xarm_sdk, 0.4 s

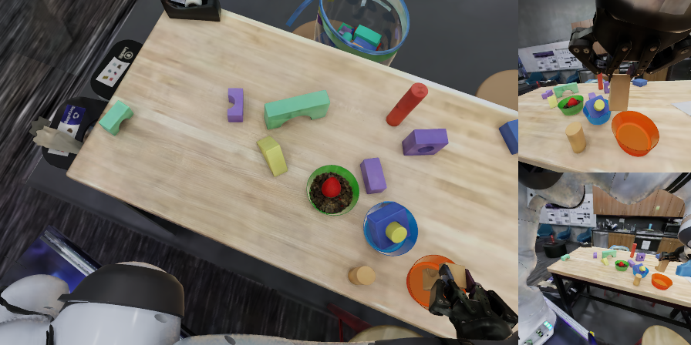R 485 -498 192, 67 34 -66, 37 -92 -10, 36. Camera 274 -230 876, 25 17 -95, 55 -83 0
arm.set_servo_cartesian([484.5, -498.5, 191.6, -171.3, -48.2, 15.7])
arm.set_gripper_position(344)

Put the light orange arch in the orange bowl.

arm.set_servo_cartesian([505.0, -549.0, 142.2, -181.3, -57.0, 31.2])
arm.set_gripper_position(3)
